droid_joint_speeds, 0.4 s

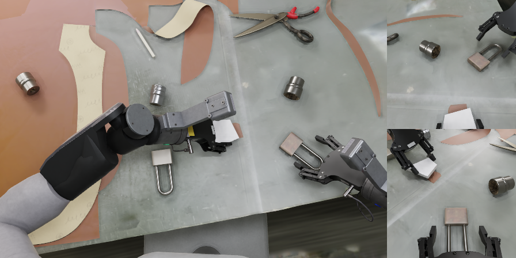R joints -47 36 38 -132 21 29 57, 295 -233 43, 53 61 -59, 76 -66 0, 70. L joints -35 38 51 -118 -27 59 -36, 351 -38 33, 15 -66 -73, -98 -22 0, 59. Camera 154 6 867, 24 3 -97, 0 -100 -3

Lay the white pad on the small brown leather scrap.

[0.19, 0.07, -0.39, 0.10, -0.08, -0.01, -0.23, 0.01, -0.08, -0.09, 0.15, 0.12, -0.08, -0.05, 0.15, 0.37]
